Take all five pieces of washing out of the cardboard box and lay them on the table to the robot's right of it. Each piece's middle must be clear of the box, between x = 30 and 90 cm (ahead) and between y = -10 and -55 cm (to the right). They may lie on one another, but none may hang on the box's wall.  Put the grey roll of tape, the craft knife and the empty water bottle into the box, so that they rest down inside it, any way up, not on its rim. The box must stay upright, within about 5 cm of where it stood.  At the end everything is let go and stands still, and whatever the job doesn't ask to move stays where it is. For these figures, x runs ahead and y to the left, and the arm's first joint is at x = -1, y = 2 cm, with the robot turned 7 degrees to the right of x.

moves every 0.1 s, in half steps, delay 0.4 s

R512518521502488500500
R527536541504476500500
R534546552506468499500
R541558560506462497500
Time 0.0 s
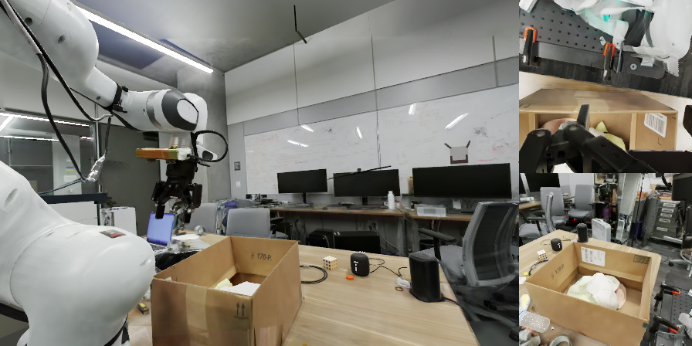C498 R440525391483597485406489534085e415452288

R544562565506460499500
R541558562504462500500
R543558563504460500465
R546556567506458497465
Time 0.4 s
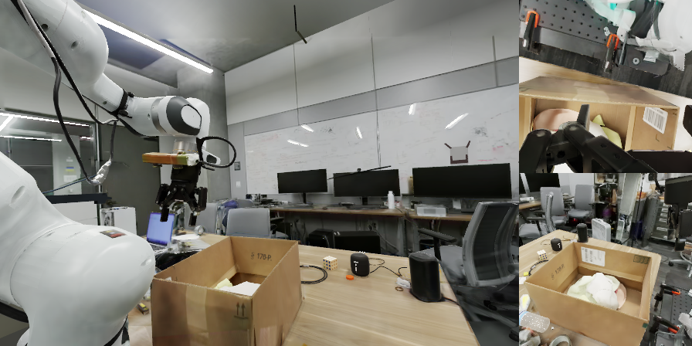C498 R443528396485598486404489524085e417450292

R544548565506460497467
R544548569506460499476
R545550573506458499485
R544548569506462499494
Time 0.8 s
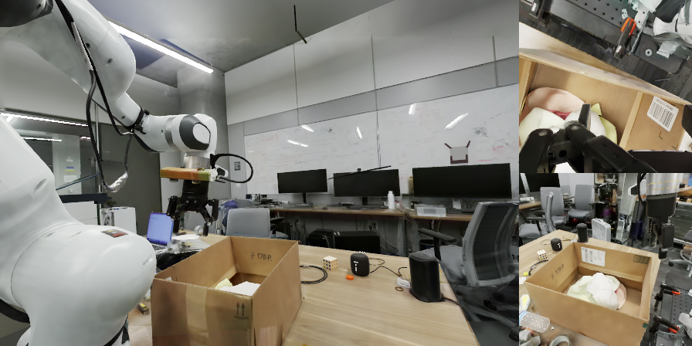C498 R449538404488598487401489505078e422445301

R544552571506460499500
R547554573506458497500
R544550571506460497500
R545552573506460497500
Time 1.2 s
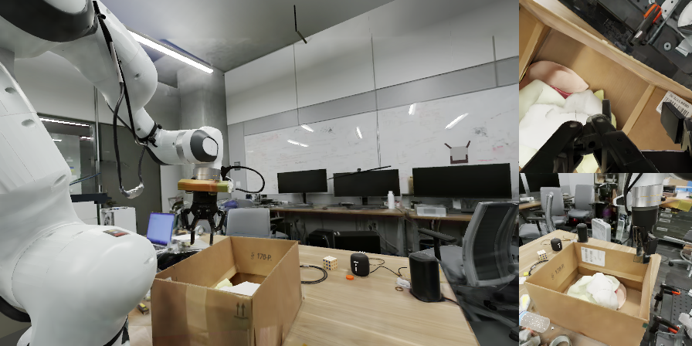C498 R454546413491599488402490486050e427443312

R547554575506458499500
R544550571506460499500
R547552573506460499500
R547556575508458497500
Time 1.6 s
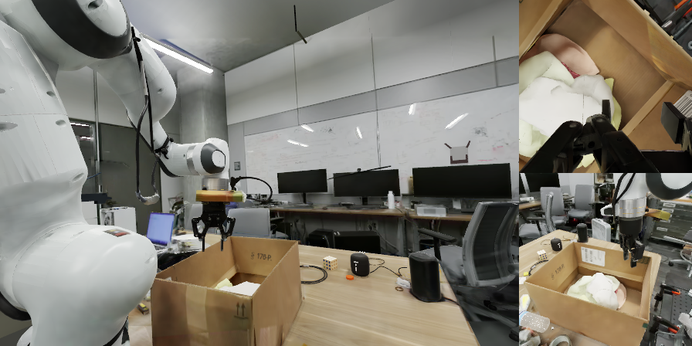C498 R460554422494599490406492467050e432441323

R544552571508462497500
R546554571506460497500
R546554571506460497500
R544550567506462497500
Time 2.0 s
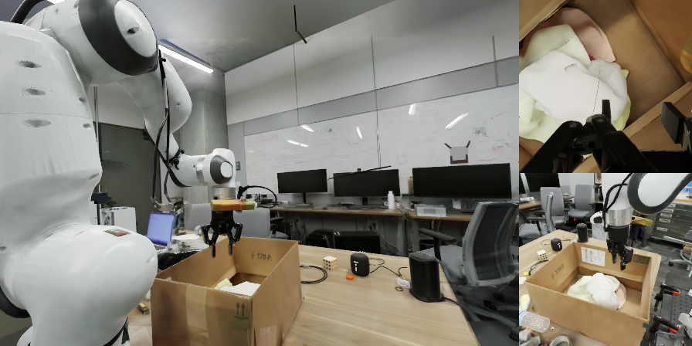C498 R466561431496600493414493450050e437442334

R534538552504472498500
R531532545504476498500
R529526541504478498500
R528522537504480498500
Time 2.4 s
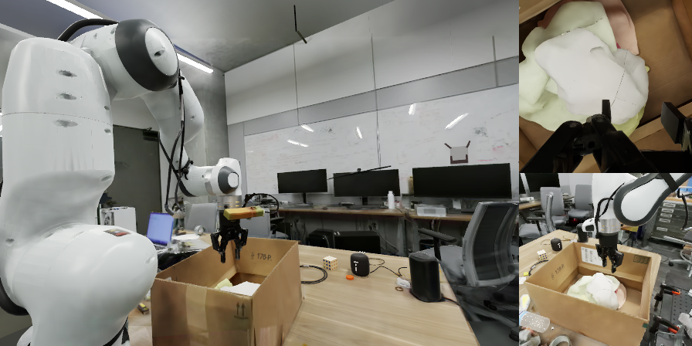C498 R471569439498600496425496434050e441444344

R528520533504482498500
R525518529504484498500
R525516525504486498500
R523514524504486498500
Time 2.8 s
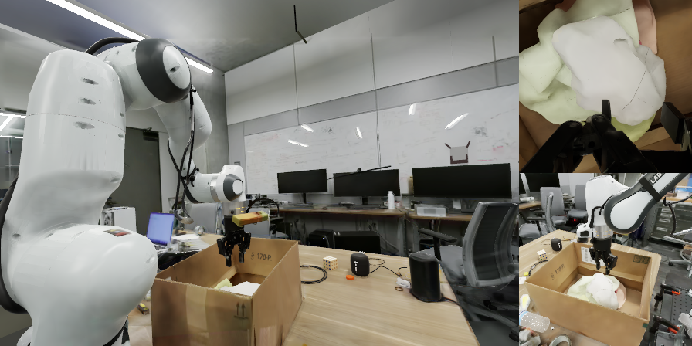C498 R474574445499600497433497426050e444446351

R523514522502488498500
R523514522502488498500
R520512520502490498500
R518508516502492498500
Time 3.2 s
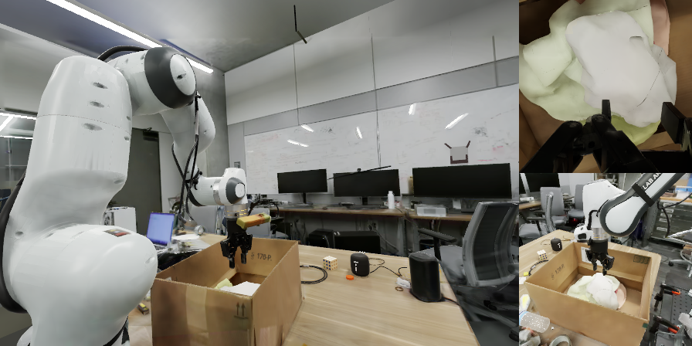C498 R476577448499600499438498422050e445448354

R516504512
R513502509
R513500509
R511502507
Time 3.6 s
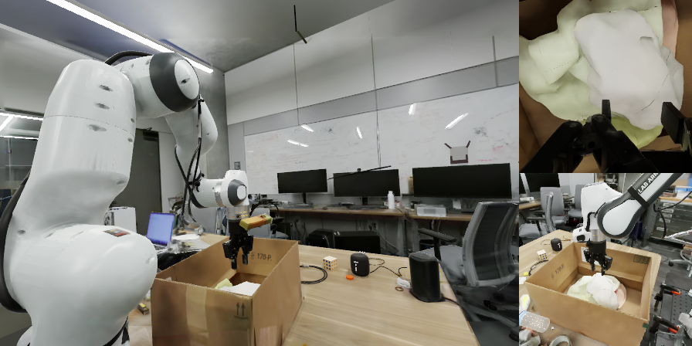C498 R477578450499600499441499419050e446449357

R506502503
hold
hold
hold
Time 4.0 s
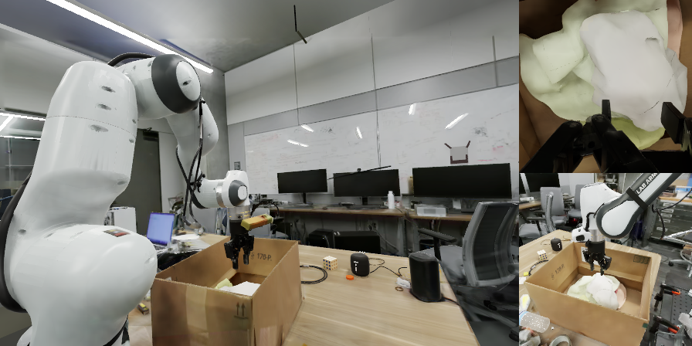C498 R479579451500600500442500418050e447449357

hold
hold
R498522500
R496542502
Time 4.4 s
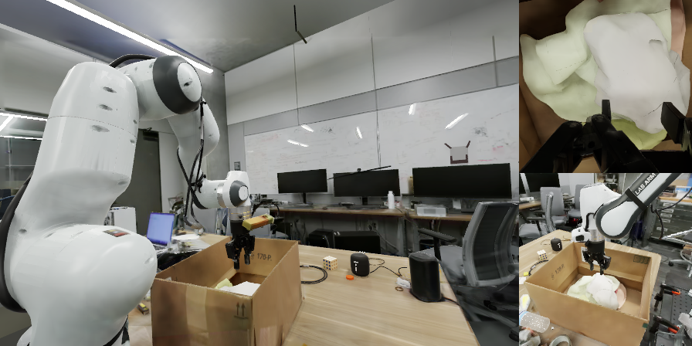C498 R479579451500600500443500418050e447450358

R496552502
R496556498
R496550496
R496540496
R496532496
R496524496
R496522496
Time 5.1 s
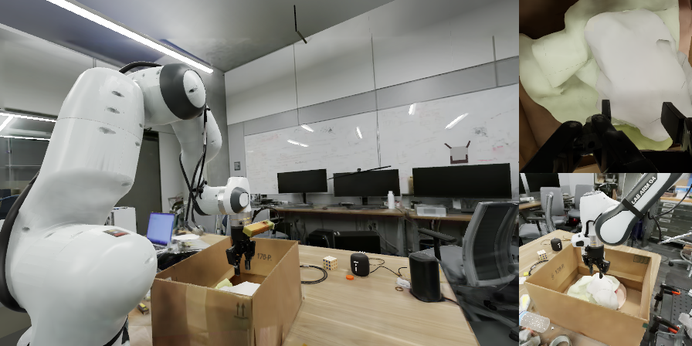C498 R479585452500600500443500418050e448452362

R496518496
R495516494
R495514494
R495510494
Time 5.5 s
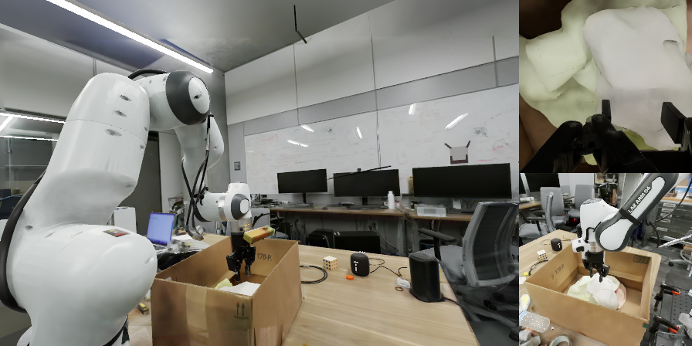C498 R479590452500600500443500417050e450454364

R495508494
R497506494
R497504494
R497504494500504500460
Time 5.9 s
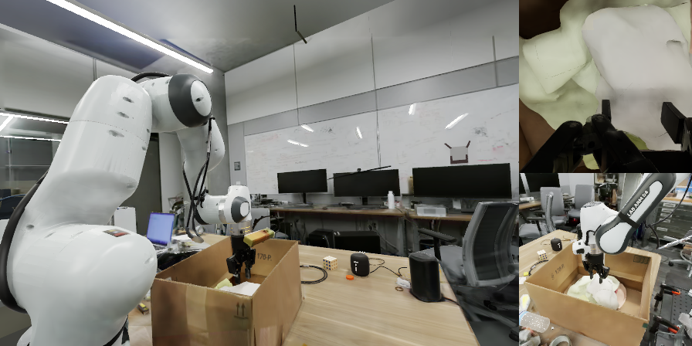C498 R479593452500600500444500417050e450454366

R497502494500504500460
R497502494500504500460
R497502494500504500460
R497502494500502500469
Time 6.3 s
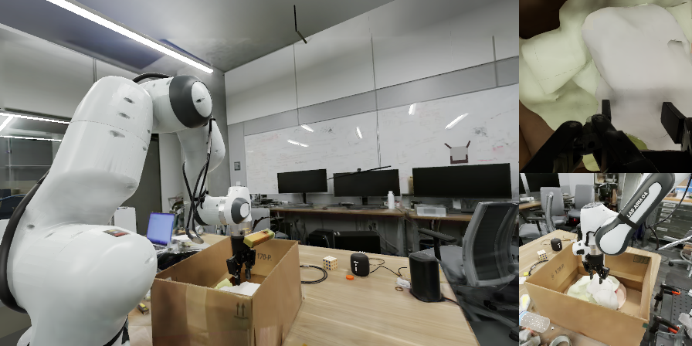C498 R479593452500600500444500417049e450455366

R497502494500502500478
R498500496500502500487
R498500496500502500492
R498498498500500500492
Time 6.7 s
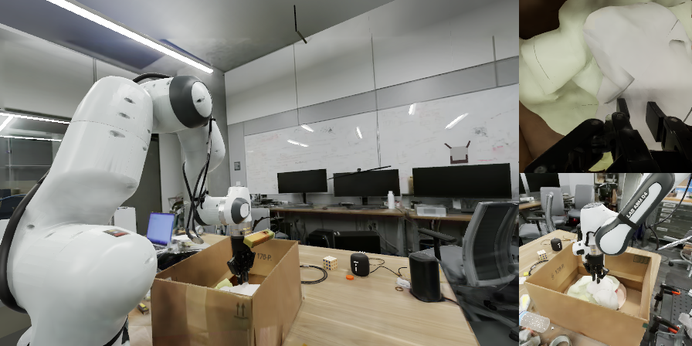C498 R479594452500600500443500418017e450455366

R498498498500500500492
hold
hold
hold
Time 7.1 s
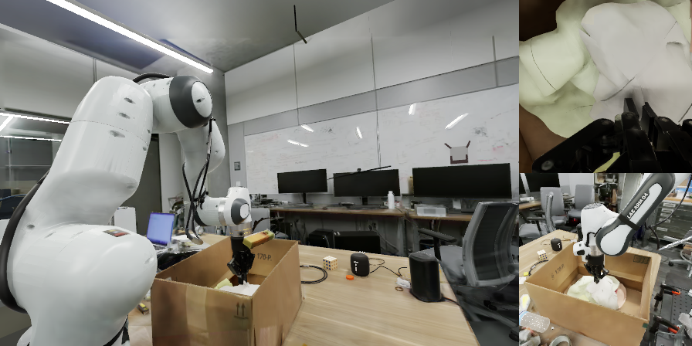C498 R479594452500600500442500418008e450455366

hold
hold
hold
hold
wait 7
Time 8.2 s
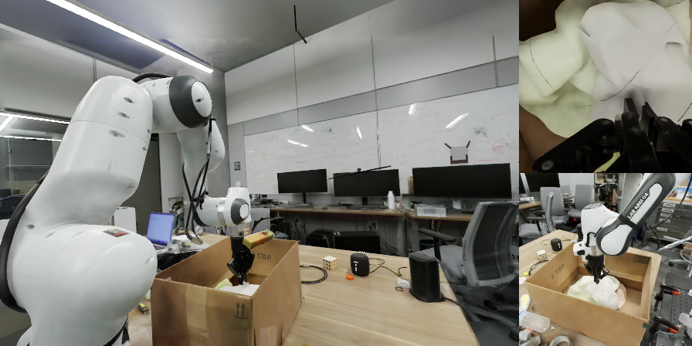C498 R479594451500600500442500418008e450455366

hold
hold
hold
hold
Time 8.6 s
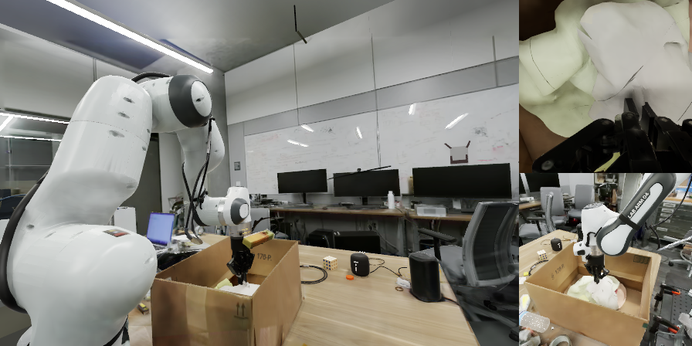C498 R479594451500600500442500418008e450454366

hold
hold
hold
R502452500
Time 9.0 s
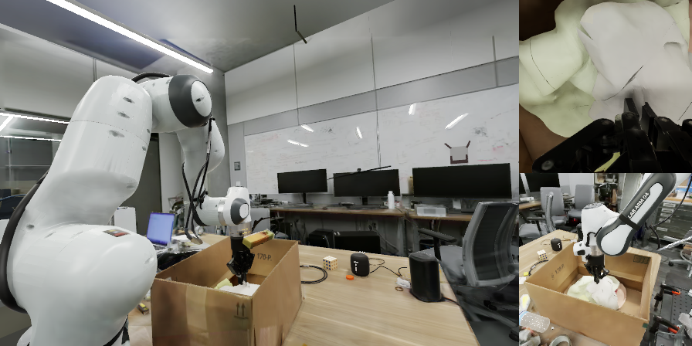C498 R479594451500600500442500418008e450454366

R502404500
R504362498502512498492
R508334497506524495492
R510324497509536495492
R511328495509540493492
R513334490509542493492
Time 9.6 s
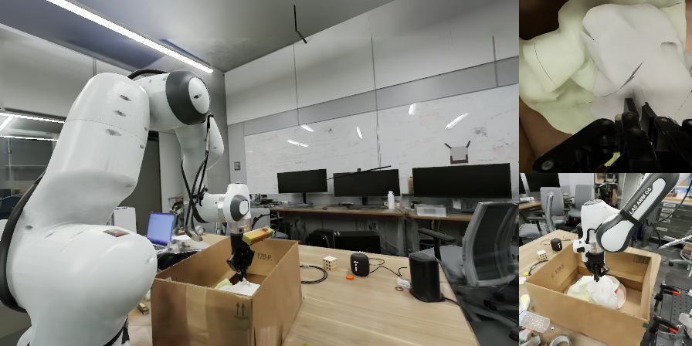C498 R479588452500600500442500419008e449452363

R513338490507544493492
R511388493506532495492
R508434497502518498492
R504476500498508500492
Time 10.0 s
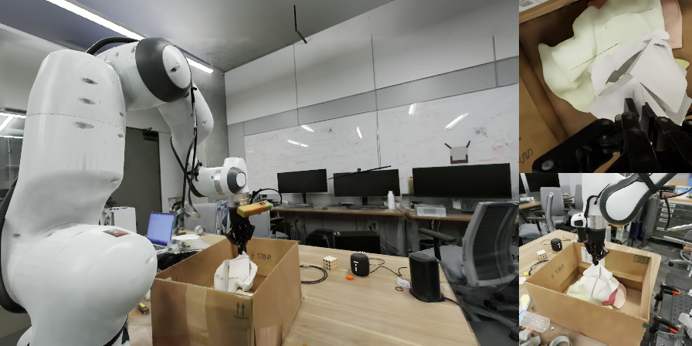C498 R480563452504600505429507430008e443446349

R504500504
R503506506
R505506507
R505504507
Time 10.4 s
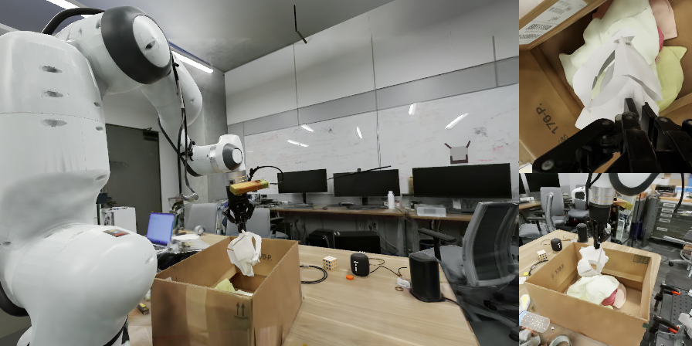C498 R481546451509599509420512442008e439443339

R505500509
R503498510
R503498508
R500498504
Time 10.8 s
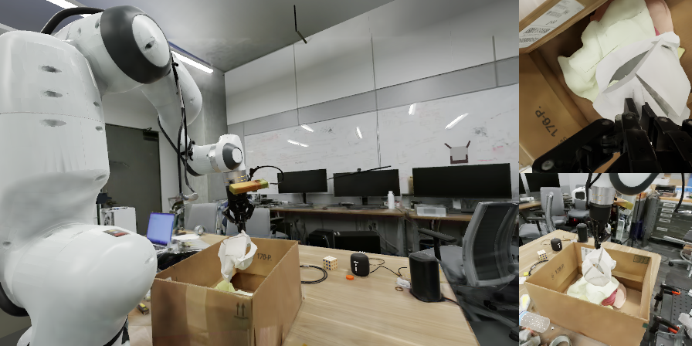C498 R481546450508599508419511443007e439443339

hold
hold
R498500498
R498500498
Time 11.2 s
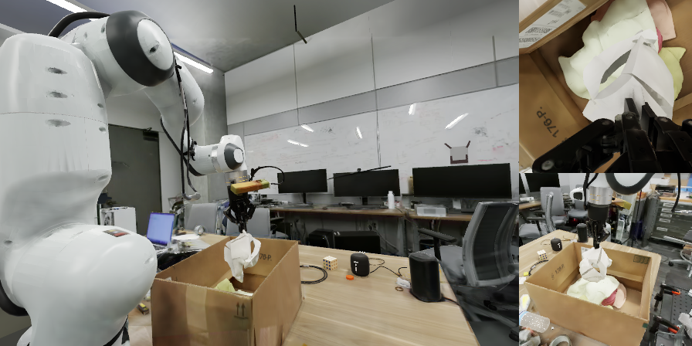C498 R482546451508599507419510443007e440443340

hold
hold
hold
hold
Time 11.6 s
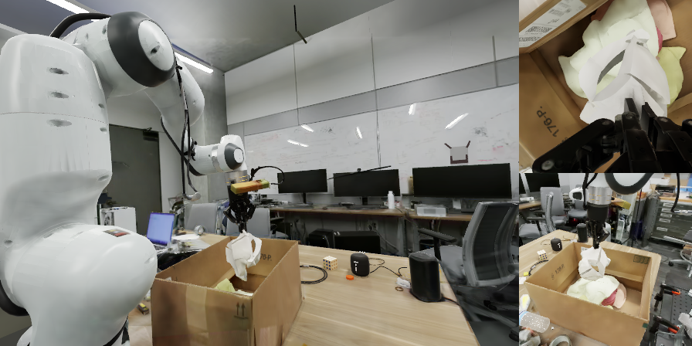C498 R482546452508599507419510443007e440443341

hold
hold
hold
hold
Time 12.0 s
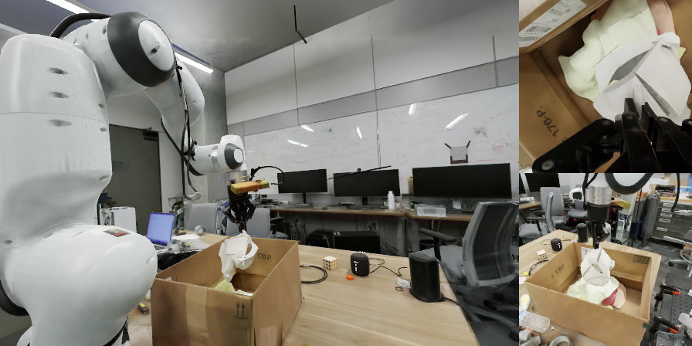C498 R482546452508599507419510443007e440443341

hold
hold
hold
hold
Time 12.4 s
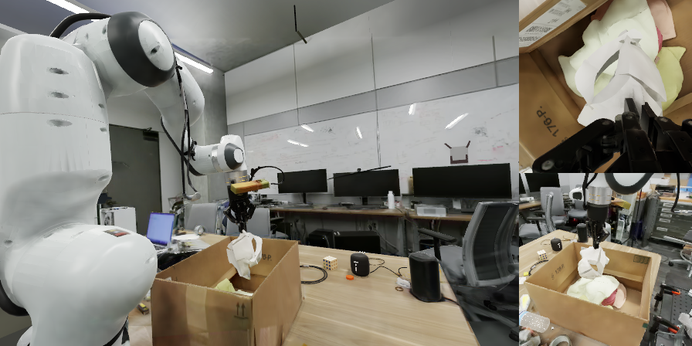C498 R482546452508599507419510443007e440443341

hold
hold
hold
hold
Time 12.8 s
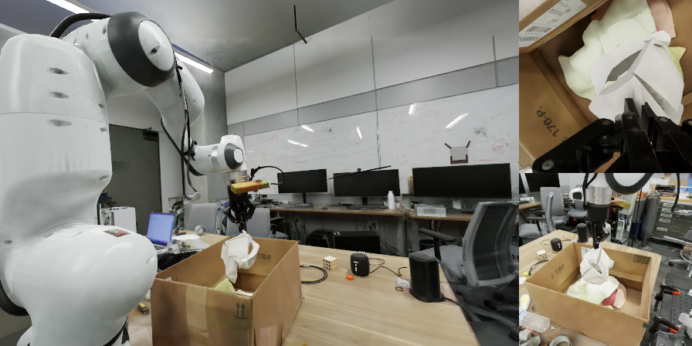C498 R482546452508599507419510443007e440443341

hold
hold
hold
hold
